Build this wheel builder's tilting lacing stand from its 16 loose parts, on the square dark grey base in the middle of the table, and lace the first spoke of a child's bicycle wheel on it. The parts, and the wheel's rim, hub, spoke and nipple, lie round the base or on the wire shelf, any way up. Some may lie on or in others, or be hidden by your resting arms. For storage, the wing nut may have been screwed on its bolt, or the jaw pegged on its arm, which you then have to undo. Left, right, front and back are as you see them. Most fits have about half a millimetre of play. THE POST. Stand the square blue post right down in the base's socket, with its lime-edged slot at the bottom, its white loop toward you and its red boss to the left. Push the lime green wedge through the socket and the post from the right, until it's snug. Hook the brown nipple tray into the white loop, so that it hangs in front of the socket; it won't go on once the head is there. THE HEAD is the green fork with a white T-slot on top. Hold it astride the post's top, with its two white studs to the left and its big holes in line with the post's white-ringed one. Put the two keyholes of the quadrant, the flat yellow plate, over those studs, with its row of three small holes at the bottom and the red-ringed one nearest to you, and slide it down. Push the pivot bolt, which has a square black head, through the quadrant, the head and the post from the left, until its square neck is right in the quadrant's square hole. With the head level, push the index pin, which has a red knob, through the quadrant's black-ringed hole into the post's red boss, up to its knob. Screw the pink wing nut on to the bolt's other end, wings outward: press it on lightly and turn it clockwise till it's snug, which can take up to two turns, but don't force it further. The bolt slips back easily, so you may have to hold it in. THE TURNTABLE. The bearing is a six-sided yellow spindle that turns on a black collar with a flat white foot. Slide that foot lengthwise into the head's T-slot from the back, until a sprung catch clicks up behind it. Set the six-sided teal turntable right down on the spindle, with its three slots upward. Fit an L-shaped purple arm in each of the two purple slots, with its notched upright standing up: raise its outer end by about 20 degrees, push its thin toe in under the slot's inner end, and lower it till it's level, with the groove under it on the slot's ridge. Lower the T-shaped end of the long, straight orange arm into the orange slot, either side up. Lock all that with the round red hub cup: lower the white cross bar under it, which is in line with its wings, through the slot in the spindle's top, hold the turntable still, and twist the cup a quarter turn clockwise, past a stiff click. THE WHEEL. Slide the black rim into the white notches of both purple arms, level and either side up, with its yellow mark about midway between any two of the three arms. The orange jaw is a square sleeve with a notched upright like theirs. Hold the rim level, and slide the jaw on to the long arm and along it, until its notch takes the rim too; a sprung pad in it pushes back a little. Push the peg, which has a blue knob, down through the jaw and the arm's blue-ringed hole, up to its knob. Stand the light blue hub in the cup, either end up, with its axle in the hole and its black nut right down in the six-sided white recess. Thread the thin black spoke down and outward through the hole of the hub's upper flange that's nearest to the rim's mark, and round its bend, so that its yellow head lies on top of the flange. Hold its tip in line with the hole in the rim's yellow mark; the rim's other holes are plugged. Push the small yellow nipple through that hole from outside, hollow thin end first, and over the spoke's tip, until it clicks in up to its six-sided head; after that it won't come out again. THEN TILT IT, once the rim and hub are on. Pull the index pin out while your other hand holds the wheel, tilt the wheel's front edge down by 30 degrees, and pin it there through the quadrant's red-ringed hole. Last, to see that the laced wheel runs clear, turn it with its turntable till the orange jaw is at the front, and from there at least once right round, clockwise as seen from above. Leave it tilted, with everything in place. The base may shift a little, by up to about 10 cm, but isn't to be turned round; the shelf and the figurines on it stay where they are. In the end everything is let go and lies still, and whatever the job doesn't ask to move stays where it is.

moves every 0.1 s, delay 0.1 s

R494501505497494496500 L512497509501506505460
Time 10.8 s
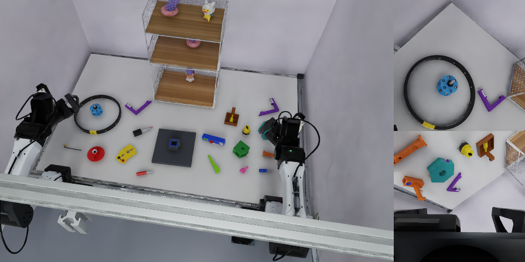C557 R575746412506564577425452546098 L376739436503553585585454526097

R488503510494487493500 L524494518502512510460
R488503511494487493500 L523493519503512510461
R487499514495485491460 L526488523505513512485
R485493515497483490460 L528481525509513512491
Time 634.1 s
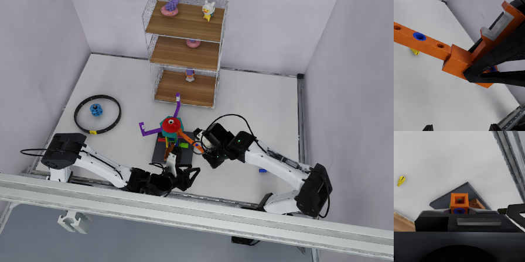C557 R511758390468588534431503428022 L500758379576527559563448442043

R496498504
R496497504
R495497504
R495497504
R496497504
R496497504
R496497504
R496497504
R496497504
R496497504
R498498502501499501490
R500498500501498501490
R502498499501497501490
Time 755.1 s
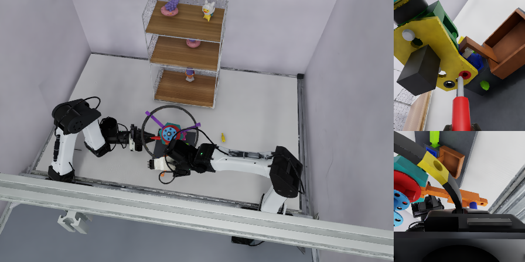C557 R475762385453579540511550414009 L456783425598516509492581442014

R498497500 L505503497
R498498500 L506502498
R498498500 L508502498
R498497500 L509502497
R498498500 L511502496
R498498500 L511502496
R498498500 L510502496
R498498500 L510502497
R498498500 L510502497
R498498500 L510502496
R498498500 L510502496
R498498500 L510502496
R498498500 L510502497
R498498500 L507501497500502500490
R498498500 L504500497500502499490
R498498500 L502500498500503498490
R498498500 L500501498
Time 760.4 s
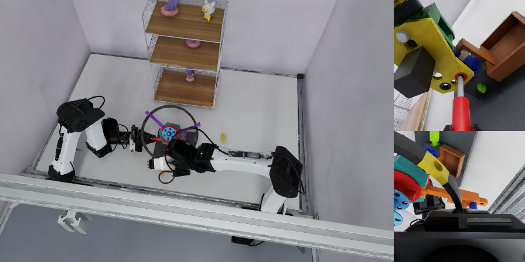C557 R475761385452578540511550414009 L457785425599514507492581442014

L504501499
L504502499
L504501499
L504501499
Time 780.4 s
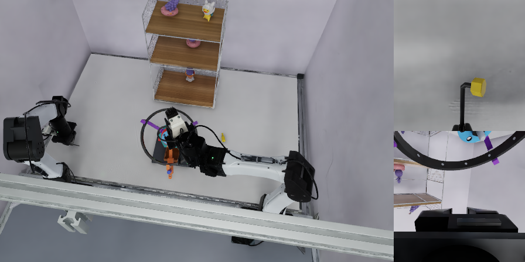C557 R476717405453510587413509452022 L366792422498600498522502597002

R511489502499500510500 L514477521506517504498
R506489501500500506500 L516476525508520504498
R505492501500500504500 L523473529510524505498
R505492501500500504500 L527470533511526505498
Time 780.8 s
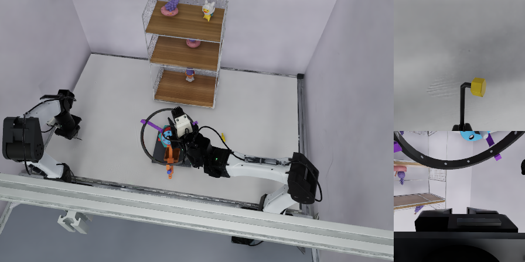C557 R478717405452508588412504452022 L370786428495600505538497592002

R505492501500500504500 L529469532512526505498
R505492501500500504500 L530469531512525505498
R505492501500500504500 L532469528512525505498
R505492501500500504500 L534469526511525505498
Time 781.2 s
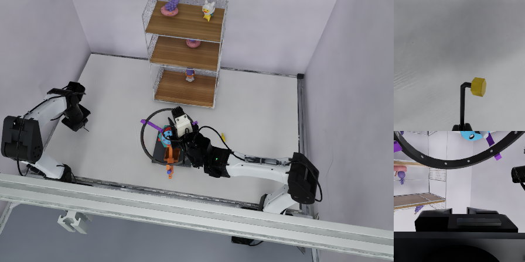C557 R479716406452508588412503452022 L379779436494598517560490579002

R503495501500500503500 L525476520509519504498
R501498501 L526476519509518504498
L528476517509518504498
R499502500 L526477517509516503498
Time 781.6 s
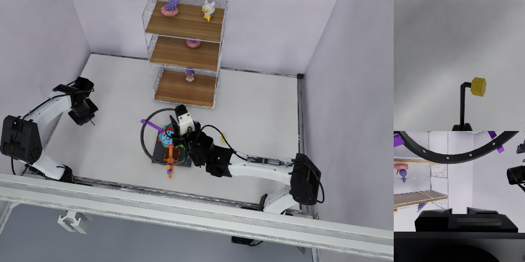C557 R480714406453506588412500452022 L387772441495596526575486565002

R499502500 L532474517510518503498
L532474516510518503498
L529475516510516503498
L534473515511518502498
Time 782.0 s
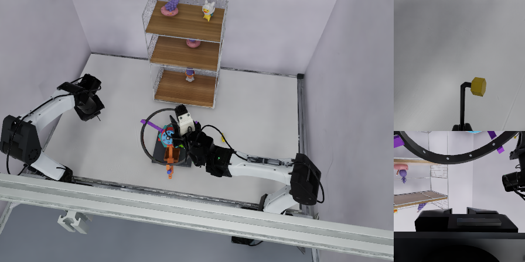C557 R480714406453506588412500452022 L396766444498594535584483551002

L536472514511518503498
L534474513510516502498
L538470512512517502498
L537470510512517502498
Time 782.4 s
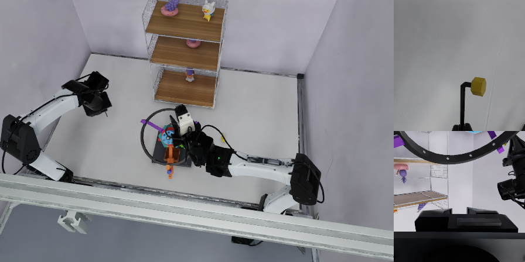C557 R480714406453506588412500452022 L405760446502591542592482535002

L535472509511516502498
L539469508512517501498
L540468506513517501498
L538470505512516501498
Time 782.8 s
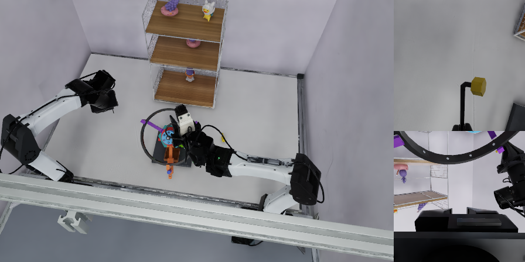C557 R480714406453506588412500452022 L414753446507587548596481519002

L541467503513517500498
L541465503513517500498
L540466502513516499498
L542465499514516499498
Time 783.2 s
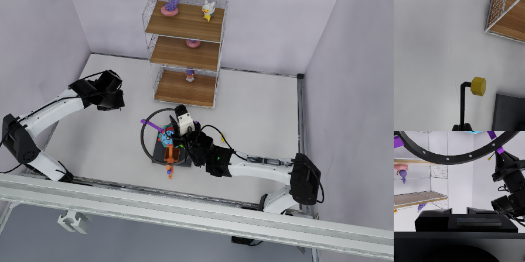C557 R480714406453506588412500452022 L425746444515583554598482501002

L542464496514516499498
L541464495514516499498
L542462493514516498498
L541461492514516497498
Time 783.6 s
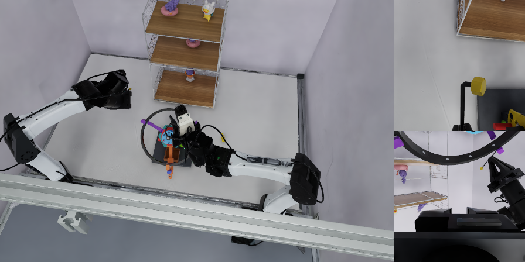C557 R480715406453507588412500452022 L435739441523578558597483484002

L541462491514516497498
L542461488515517497498
L542461486516517497498
L538464486516516496498
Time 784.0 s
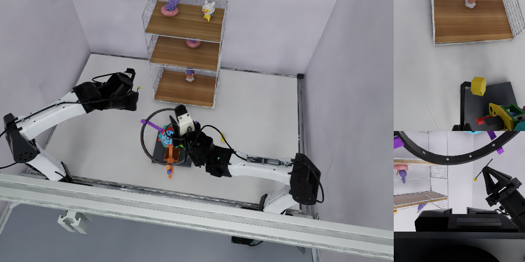C557 R480715406453507588412500452022 L445731435533572561593485467002

L538467483517517497498
L537469481519518498498
L535472476521520498498
L532475473522521499498
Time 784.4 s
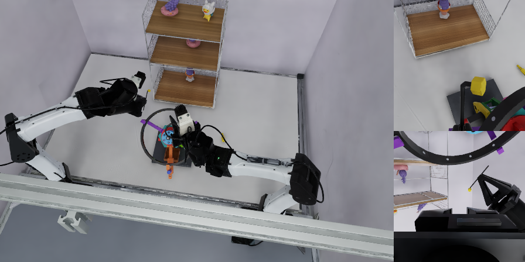C557 R480715406453507588412500452022 L454726429543565562586491449002

L527479472523521499498
L527477471523520497498
L530485481520517496498
R499499500 L532491491516514496498
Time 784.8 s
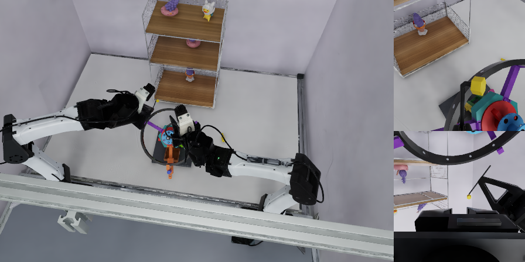C557 R480715406453507588412500452022 L461725419554557562573505432002

L531497499513510496498
L525495501509507496498
R496499504 L518496501506504496498
R494499508500499501500 L512495500503502497498
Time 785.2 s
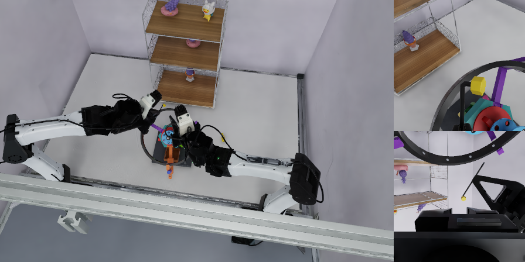C557 R480715406453507588412500452022 L467726417559552562566512426002

R493498511 L508495500501501497498
R496494510 L508496499501501497498
R497489510501500503500 L508496499501501497498
R497485509502500504500 L508496499501501497498
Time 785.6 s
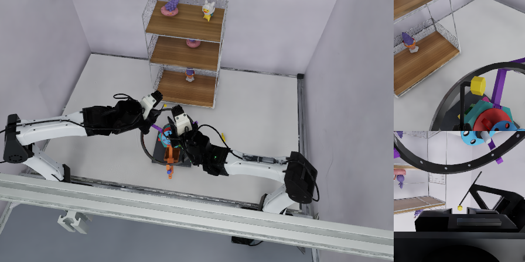C557 R478719408451510587413502451022 L467727418560551562566513426002

R497484511502501504500 L508496499501501497498
R497484512502501504500 L508496499501501497498
R497483511502501504500 L508496499501501497498
R498483509502501504500 L507496499
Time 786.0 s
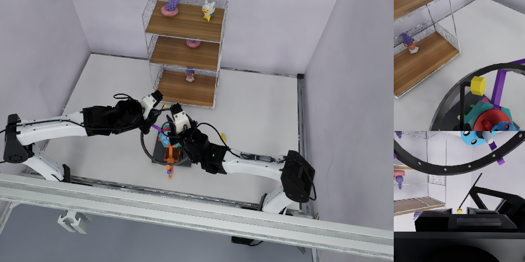C557 R477719411452510587413502451022 L468726418560551562566512426002

R499483506502501504500 L505496499
R500483504502501504500 L502497499
R501483503502501504500 L501497500
R501483504502501504500
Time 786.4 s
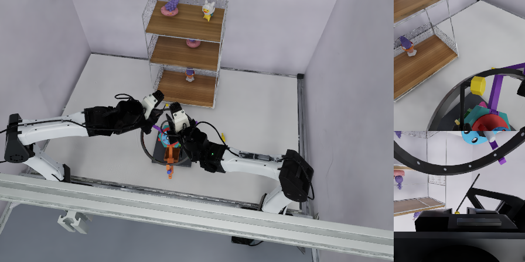C557 R476719411452510587413502451022 L469726418561549562566511426002

R501483504502501504500
R501485503502501503500
R501491502
R500498500
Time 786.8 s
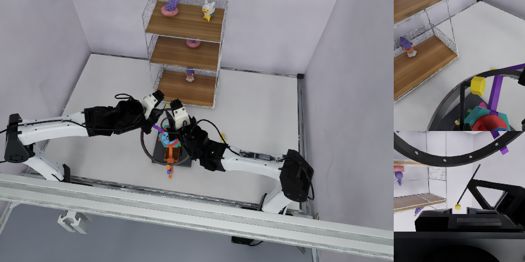C557 R476715412452507588412500452022 L469726418561549562566512426002

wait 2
R498501505
R496502509499500499500
R495502511
R494502510
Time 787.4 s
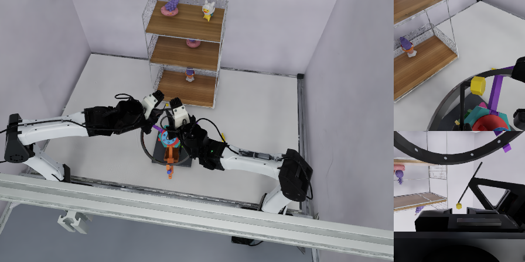C557 R476715414453506588412500453022 L469726418561549562566512426002

R494503507
R495503506
R495503506498500499500
R495502507
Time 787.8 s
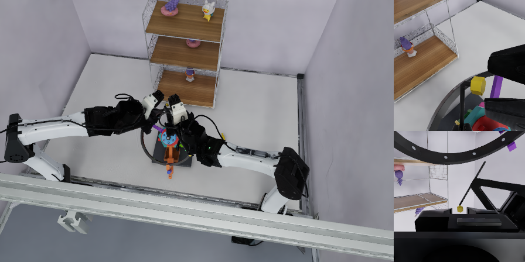C557 R475715417454507588412500453022 L469726418561549562566512426002

R496502505
R498506503
R499508501
R499508500
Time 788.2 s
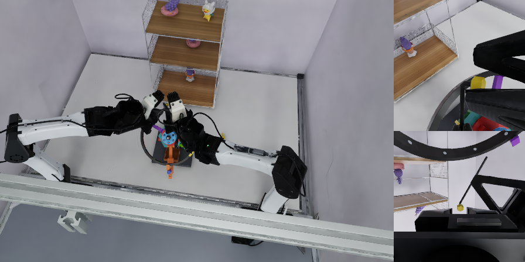C557 R474714418454506589411500454022 L469726418561549562566512426002

R499507500
R499508500
R499507500
R499505500
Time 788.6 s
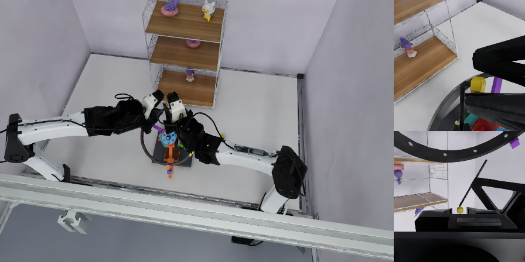C557 R474714418454507588411500454022 L469725418562549562566512426002

R500503500
hold
hold
hold
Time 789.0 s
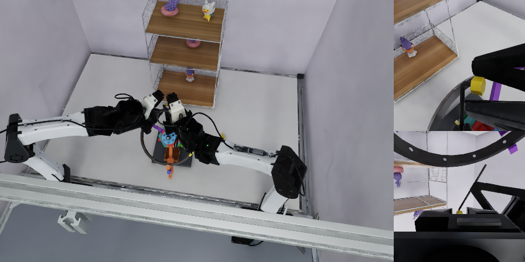C557 R473716418453509588412501453022 L469726418561549562566512425002

hold
R500499500501500501479
R500499500501500501479
R500499500501500501490
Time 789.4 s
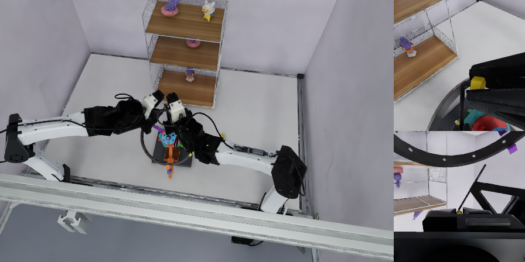C557 R473716418453509588412501453010 L469726418561549562566512425002

R500499500501500501493
R500499500501500501493
R500499499501500501493
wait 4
L500500499500500500514
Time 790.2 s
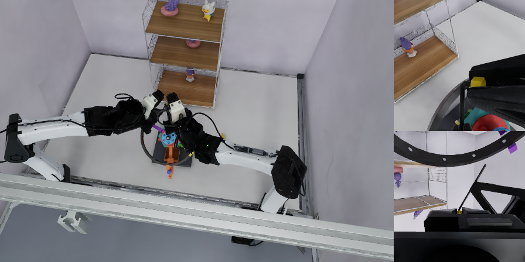C557 R473716418453508588412500453008 L469725418561549562566512425002

L500501499500500500513
L500500500500500500511
R500503500
R500505499498500497493
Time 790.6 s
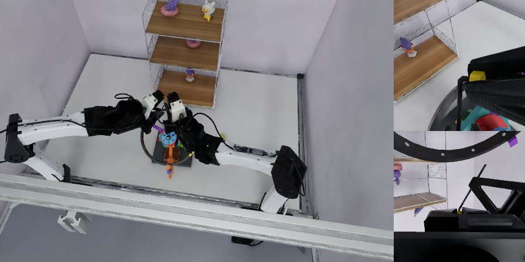C557 R473714418453505588412498453008 L469725418561549562565512425014

R501506499498500497493
R500506499498500497493
R500505499498500497493
R500504500
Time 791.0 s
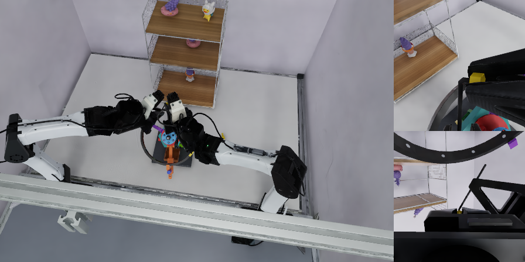C557 R473715418453507588412500453008 L469725418561549562565512425014

hold
hold
R500497500
R500496500
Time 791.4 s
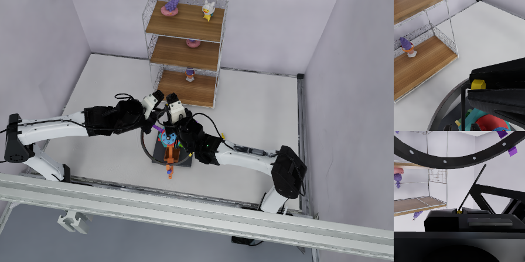C557 R473717418453509588412501453008 L469725418561549562565512425014

R500495500
R500495500
R500495500
R500495500
R500495500
R500495500
R500496500
R500497500
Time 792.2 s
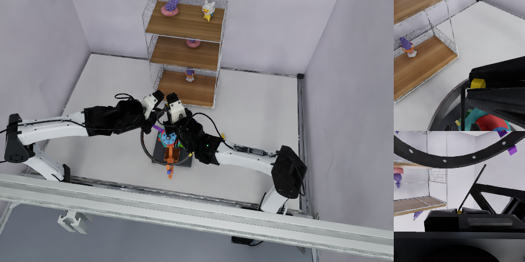C557 R473716418453509588412501453008 L469725418561549562565512425014

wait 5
L493498495500499501500
L486496491499498502500
R500500500501500500493 L483489487500498500500
R500500500501500499493 L481480488501496496500
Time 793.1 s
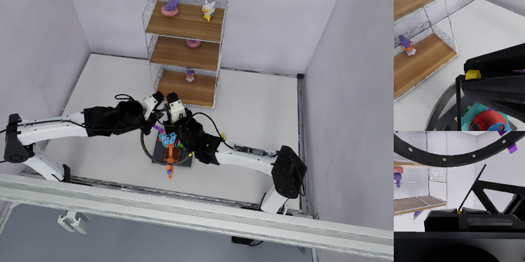C557 R473716418453509588412500453008 L468726415561551561564513424014

R504494489505497493493 L484479492502491488500
R507487479509494487493 L488485497503486483500
R512482471513491482493 L489500496503483479500
R516485465515490478493 L489513495502481478500
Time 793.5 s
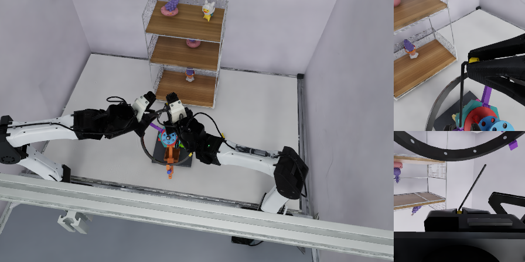C557 R474712416452506587413505451008 L465720412563544564568508428014

R515496466515490474493 L489519491500482476500
R511507468515490471493 L489515489498483473500
R503517472514490468493 L495515484493488471500
R498524475513490467493 L501516480489493471500
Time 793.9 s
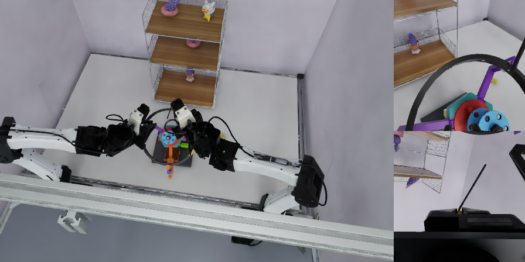C557 R481702406446498584418525448008 L463729406561534571576497436014

R489532479512490465493 L507518477486497473500
R482539482512490464493 L510520474484499474500
R476546486511490463493 L509521473483501476500
R473550488511491463493 L509524472482501477500
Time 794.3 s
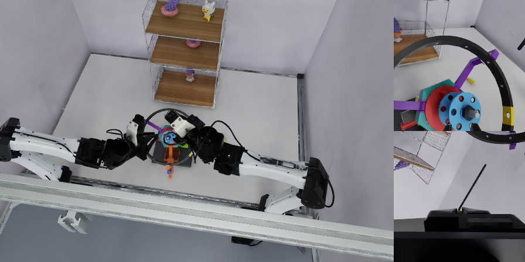C557 R479703400440501580431550447008 L465735398568528567573472437014

R472553490509491466493 L506529474483502482500
R475549490507492471493 L504529476485502485500
R481539492505493478493 L502526481488502489500
R485536493504494481493 L500519489493501494500
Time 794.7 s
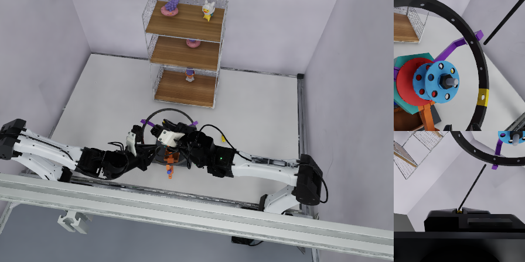C557 R472713396435511575452571449008 L467742389576526560564451441014

R488535494504494483493 L500513495497500498500
R489534495503494485493 L499511498
R492534496502495487493 L498512499
R495534497501496489493 L498512499
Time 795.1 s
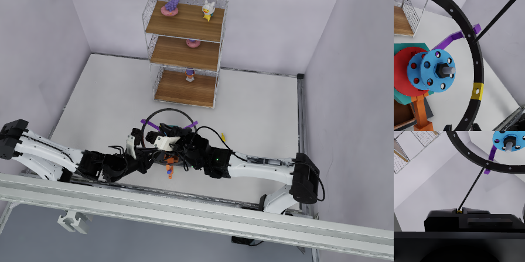C557 R470716396434513574459576450008 L467743388576525559562447442014

R496534497500497490493 L498513499
R497532498500497491493 L498513499
R497530498500497492493 L498512499
R497529499500497493493 L499507500
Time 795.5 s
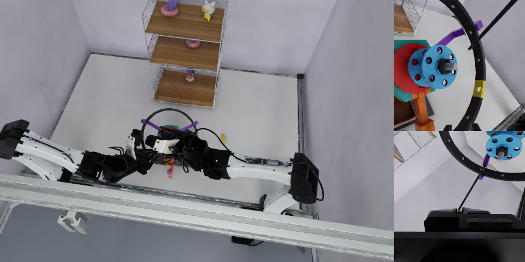C557 R470720395434516573464579450008 L467745387576526559563448442014

R497526498500497494493
R496522498500497495493
R497520498499498495493
R497519499499498495493
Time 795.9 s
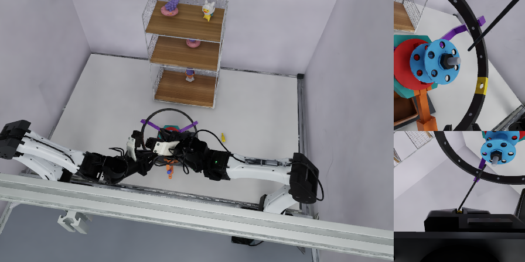C557 R469722395434517573466580450008 L467746387576526559563448442014

R497520499499498495493
R497520499499498495493
R498518499499498496493
R499512499500499497493
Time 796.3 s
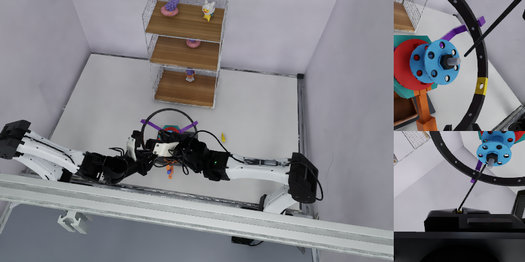C557 R469725395433519572468580449008 L467746387576526559563448442014

R500504500
hold
R500498501
hold
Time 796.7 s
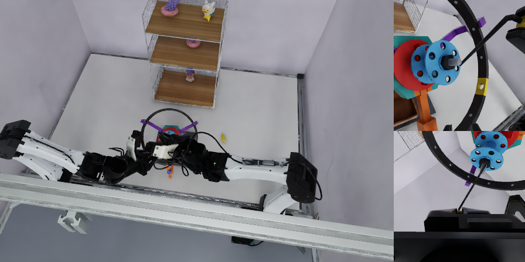C557 R469727394433520571470581449008 L467746388576526559563448442014

hold
hold
hold
R501500500501500501493
R501499500502500502493
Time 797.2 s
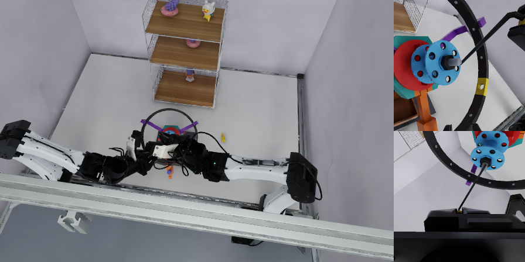C557 R469727394433520571470581449008 L467746388576526559563448442014

R502500500
R502499500502500502493
R503498500
R503499500
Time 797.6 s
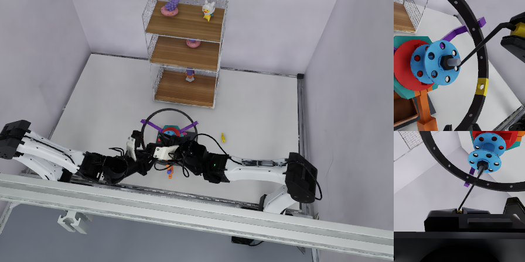C557 R469728394433519571470581450008 L467746388576526559563448442014

R504500500
R504501501
R504499501
R503495502
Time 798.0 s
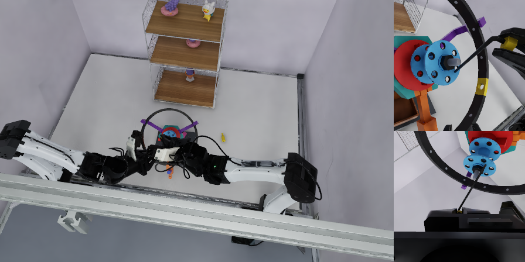C557 R469731394432519571470582450008 L467746388576526559563448442014

R503494501
R503494501
R503495501
R503495501
R503495501
R502495500
